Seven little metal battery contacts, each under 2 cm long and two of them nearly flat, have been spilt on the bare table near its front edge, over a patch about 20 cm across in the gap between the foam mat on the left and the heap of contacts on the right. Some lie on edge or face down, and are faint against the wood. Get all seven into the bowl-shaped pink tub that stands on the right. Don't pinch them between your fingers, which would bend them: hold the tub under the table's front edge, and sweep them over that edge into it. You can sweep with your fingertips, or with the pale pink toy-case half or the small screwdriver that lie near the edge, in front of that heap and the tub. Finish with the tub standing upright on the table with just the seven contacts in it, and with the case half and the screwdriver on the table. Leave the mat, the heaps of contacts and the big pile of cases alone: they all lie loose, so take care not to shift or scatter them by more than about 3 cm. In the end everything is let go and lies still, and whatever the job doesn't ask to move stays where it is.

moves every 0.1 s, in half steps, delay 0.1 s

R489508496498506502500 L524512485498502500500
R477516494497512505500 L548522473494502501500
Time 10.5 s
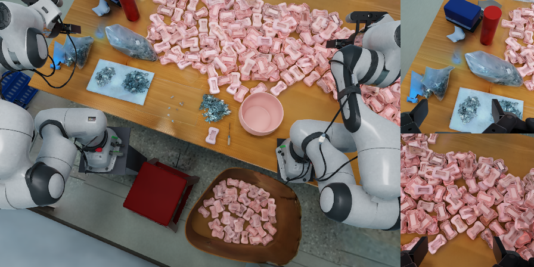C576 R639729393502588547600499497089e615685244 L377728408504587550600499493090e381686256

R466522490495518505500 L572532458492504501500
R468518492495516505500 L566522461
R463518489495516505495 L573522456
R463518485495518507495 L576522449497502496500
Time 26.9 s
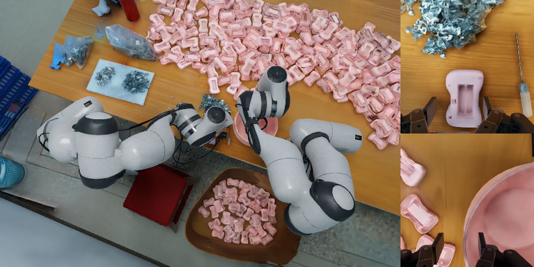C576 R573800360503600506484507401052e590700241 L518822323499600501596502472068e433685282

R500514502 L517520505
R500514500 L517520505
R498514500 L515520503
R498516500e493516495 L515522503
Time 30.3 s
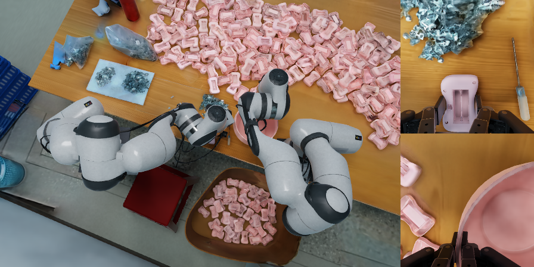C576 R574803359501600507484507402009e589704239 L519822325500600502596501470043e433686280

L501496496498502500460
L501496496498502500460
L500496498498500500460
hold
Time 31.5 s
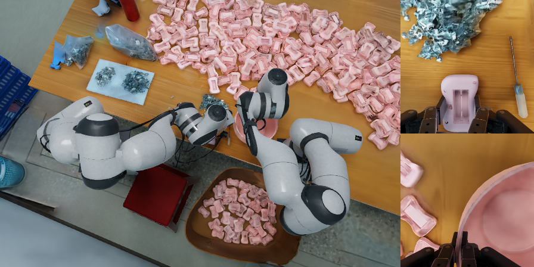C576 R574803360502600507484507402009e587706239 L519821324500600500595500470043e433686281

hold
hold
hold
hold
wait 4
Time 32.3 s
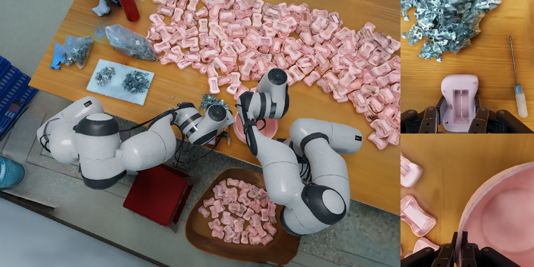C576 R574803359502600506484507402009e587705239 L519821324500600500595500469043e433685281

hold
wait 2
R502474502 L490458502
R502448502 L480416504
R500432500 L459406518500504498490
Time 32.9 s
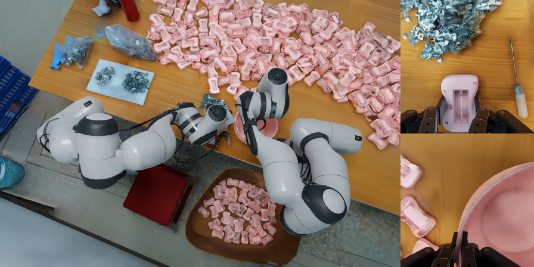C576 R574801359502600506484506401009e588704240 L519818325499600502595501470043e431683282

R493426497 L437410524496508499490
R495432497 L426434526494510499490
R488434488506494499491 L417464534494512501490
R482434481507490497491e534566453 L416480540496518499490
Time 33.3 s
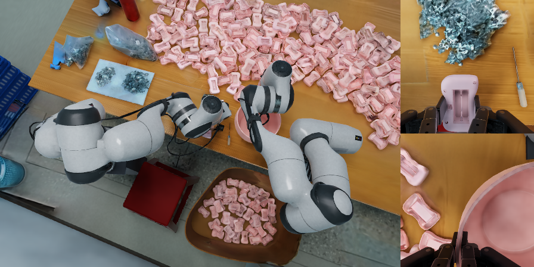C576 R573792360500600503485503401009e590703239 L511806330499600501595501468043e423675286

R477434474507486497491e538570450 L419490546498520498490
R465448464507478497491 L422492549499522496490
R457464457509472496491 L422492551499522496490
R454478452507468497491 L428492550499522496490
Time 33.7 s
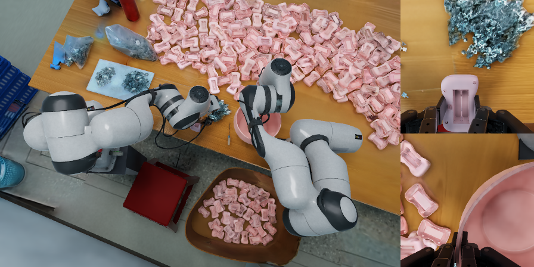C576 R568786355499600503495503400009e594706236 L498806339498600501592502461043e416669292

R454486448507466495491 L428492550497522496490
R452492448507464495491 L428492552497522496490
R452494450507464495491 L432490551499522494490
R450496450506464497491 L433490553499522494490
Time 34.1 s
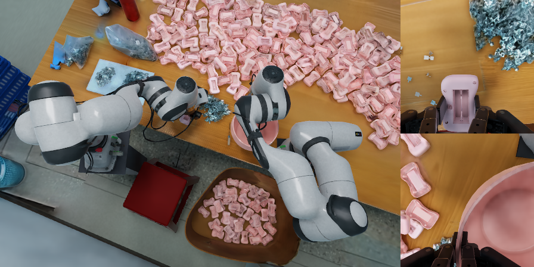C576 R560785348500600504513504401009e602708233 L486805347498600500589502454043e411665297

R448498451506462497491e538542475 L433490555501522494490
R446498451504464499491e532542478 L435490557503522495490
R441500448504464501491 L443490567503528495490
R438500449504462501491 L451488576505532495490
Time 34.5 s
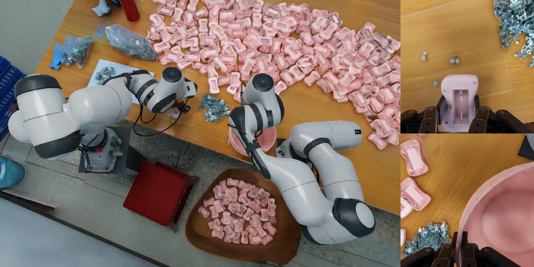C576 R553785341501600504532503405009e607708231 L475805355498600498584501446043e406663300

R440500448504464501491 L460488579505532495490
R434502441504460501491 L473488586503538495490
R429504436502458502491 L484490590503544495490
R441504444502466502491 L498490576501536494490
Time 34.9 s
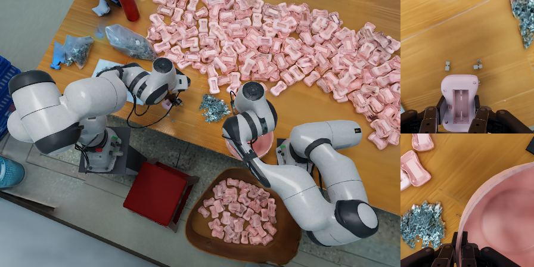C576 R544785334500600505550504414009e610709230 L467805366497600500574502432043e405661305

R438504440500464502491 L510492577501538492490
R433506437498460502491 L521490580499540492490
R443506444498466502491 L525488571501536492490
R436508439496464501491 L530488574499536492490
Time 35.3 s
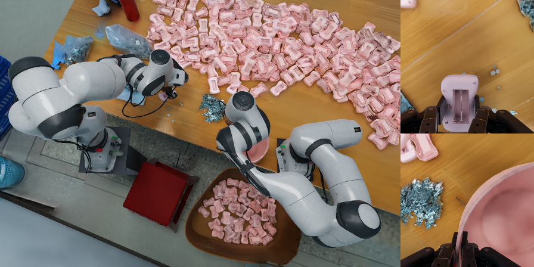C576 R536785327500600506565505425009e612709230 L465806376497600500561502421043e404660315

R431508434496460501491 L533488579499540492490
R440508442496466503491 L533488567499534492490
R433506437496464503491 L532488549496524491490
R429506434496460503491 L528490531496516491490
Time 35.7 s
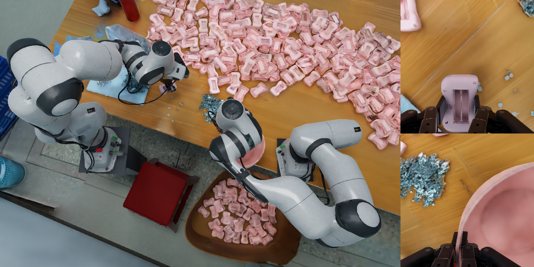C576 R528785320501600506578503438009e612708230 L466806384497600500547501412043e401660328

R438506442496466503491 L522488520501512494490
R432508439496464503491 L516488519503512495490
R427508436496460503491 L511486524506514497490
R437508447497466505491 L509486527506512497490
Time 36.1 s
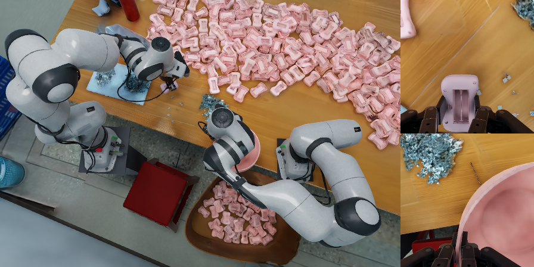C576 R519786311500600505590502456009e611706232 L467807384499600497543498410043e399660334

R431508444496464503491 L509488527506512497490
R426508441496462503491 L507490529506512497490
R436508449496468503491 L507490527506510497490
R431508444496466503491 L507490527503510495490
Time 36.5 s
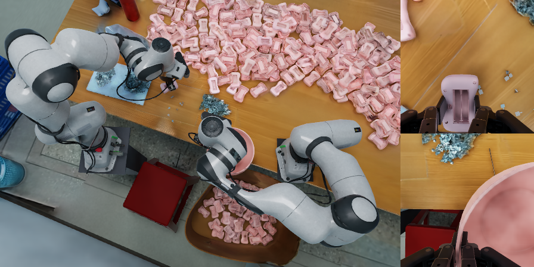C576 R512786305500600505596501472009e609704233 L466807385498600499540499408043e398661335

R426508439496460503491 L505492529503510495490
R435506445496466503491 L505490529503510495490
R430506440494464503491 L505492529503512495490
R427506436494462503491 L505492529503512495490
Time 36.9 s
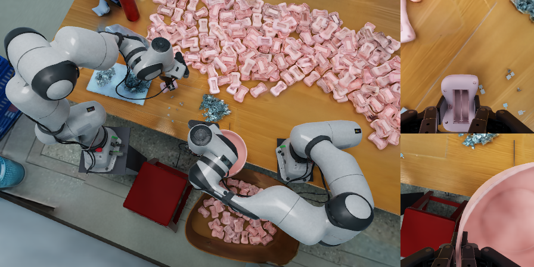C576 R503787298500600504599500490009e606703234 L466808385498600498537499407043e398661337

R437506445496468503491 L505492528503510495490
R432506439496464503491 L505492528503510495490
R429508434496460501491 L505492528503512495490
R438506442496466501491 L505492528504512497490
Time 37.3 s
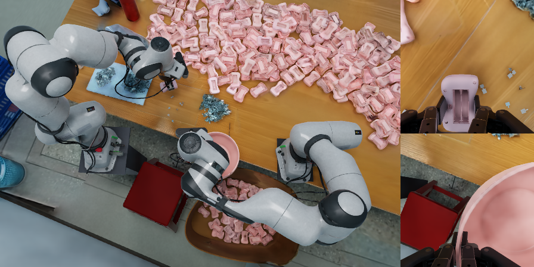C576 R495787291500600503600500509009e601702235 L465808386499600498534499406043e397661338

R434506439496464501491 L505492528504512497490
R431506436496460501491 L505492529503512495490
R443504444496466501491 L507492527503510495490
R438506438498464500491 L507492529503510495490
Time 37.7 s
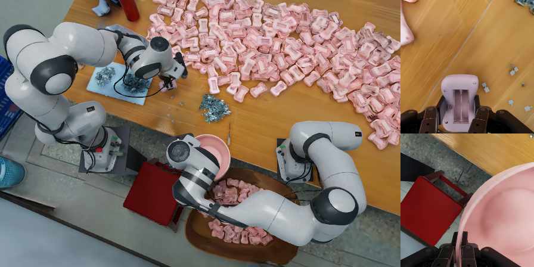C576 R485788282499600502596500529009e596703237 L465809387499600498530499405042e396661340

R433508435498460500491 L505492529504512497490
R445508443498466500491 L507492527504510497490
R440516442500462498491 L509492527503512495490
R436524441500458498491 L509492527503512495490
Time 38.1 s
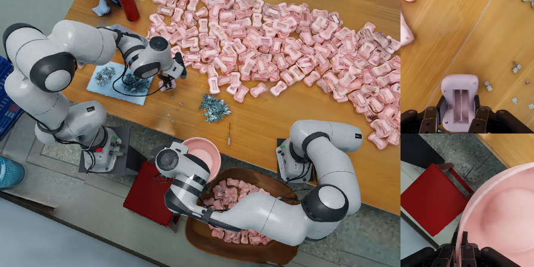C576 R477789275499600501588500547009e590704239 L464810387499600498527499404042e395662342

R434540439500450498491 L509492529503514495490
R430552442500448498491 L507494529504514497490
R450542459500462500491 L509492529504512497490
R456554470502464500491 L511492526504512497490
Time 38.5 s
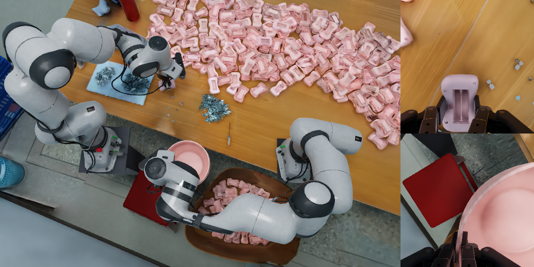C576 R469795269500600499577500564009e584705241 L463811388499600498523499403042e394662344

R459566475502464502491 L511492526503512495490
R463568476504466501491 L511492526504512497490
R466584482504468501491 L511492528506510497490
R467594486505468503491 L511494528506510497490
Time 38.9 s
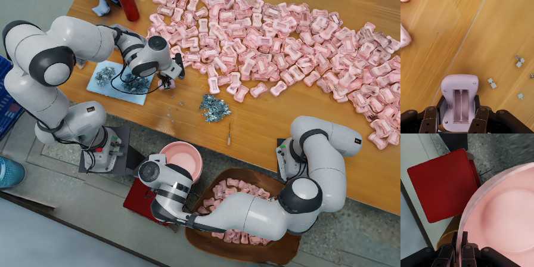C576 R465802267501600498564501576009e578708243 L462812389499600498520498402042e393663346

R466604490505466503491 L511494528503510495490
R470584489505476503491 L513492526504508497490
R470586489503476504491 L513494526504508497490
R469588487503474504491 L513494526504510497490
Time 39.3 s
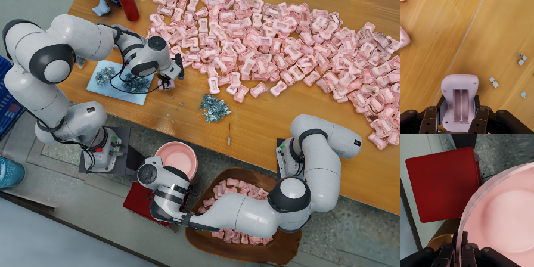C576 R462815268502600500553499585009e574714244 L462813389499600498517498401042e393663347

R467598486501470504491 L513496526504508497490
R473582487501476504491 L513494526506508497490
R472586489501476504491 L513494528505506495490
R469590487501474504491 L513494526506506497490
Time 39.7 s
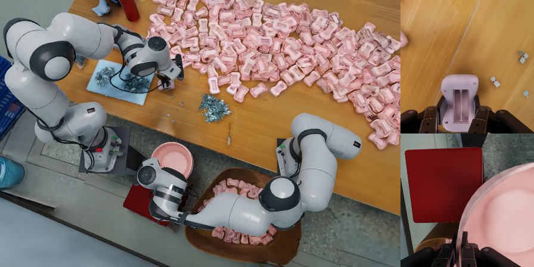C576 R460826268502600500541499591009e570720245 L462814390499600498514498401042e392664349

R469600485501470504491 L513494526506504497490
R473584485501476504491 L513494524504504497490
R474588491501476504491 L515494526
R472592493501472506491 L515494526
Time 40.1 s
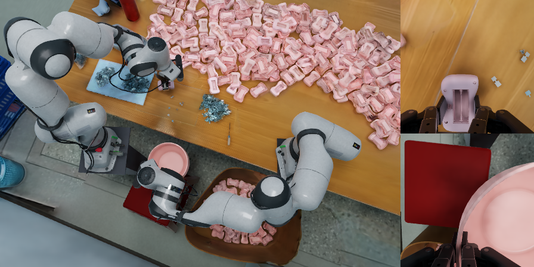C576 R458837269502600500528499596009e566727247 L461815390499600498513498401042e392665351

R472600493501470506491 L515494526506502497490
R483588519501470504491 L515496526506500497490
R494574544501472504491e479540516 L515498526506500497490
R497550541499480504491e486522513 L515496526506498497490
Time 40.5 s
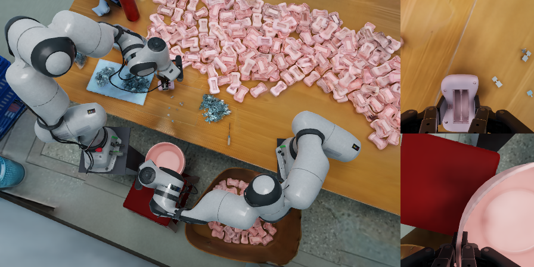C576 R457849273502600501512499599009e562733249 L461817390499600497511497401042e392666353

R504528544497484505491 L517496523506498497490
R509510539497488505491 L517494525506498499490
R515502536497492505491 L515494526506498499490
R515500517497496505491 L515490526506498499490
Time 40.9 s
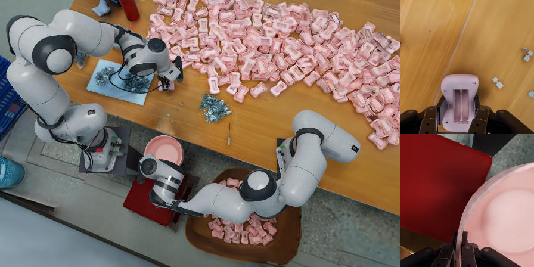C576 R457852283502600502504498600009e560734252 L461818390499600497511497401042e392666354

R516498511497498505491 L515490526506498497490
R516496507497498505491 L513490526506498499490
R515494505497498505491 L513490528508498499490
R513494506497498505491 L515490526508498499490
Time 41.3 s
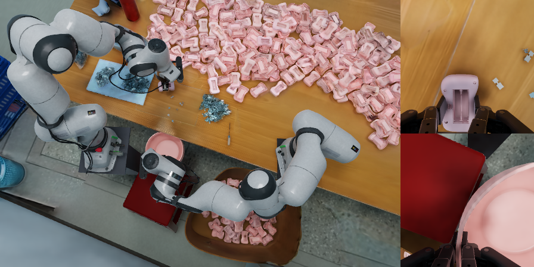C576 R459852288502600502501498600009e559733252 L461819390499600497511497401042e392667355

R513494504495498505491 L515490526506498497490
R511496502495500505491 L515488526506498497490
R511496502495500505491 L515488528506498497490
R511496502 L515488528506498497490
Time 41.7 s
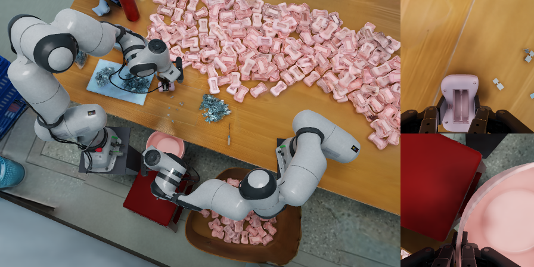C576 R460852290502600502499498600009e559733252 L461820390499600497511497401042e392667356

R507496497 L515488528506498497490
R506496491 L512490522506498499490
R503498485 L507492515
R503498483 L503496507
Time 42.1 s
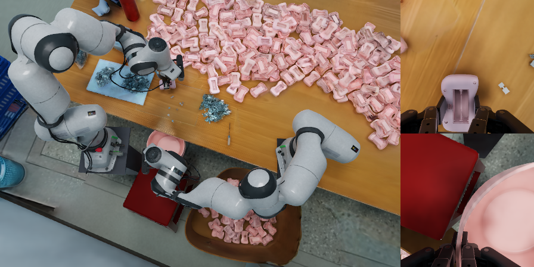C576 R460852292502600501499499600009e559732253 L463818393501600499512499401042e393667356

R503498481
R503498483 L496498501
R505498485 L494498501
R506498489 L494498501
